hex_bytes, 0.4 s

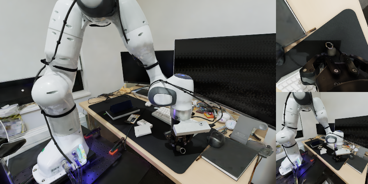R 171 471 523, 0 100 0, -99 0 -12, 34. Camera 489, -1 33 94, 100 4 0

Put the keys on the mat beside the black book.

7FA80178A7FB7FC805C66
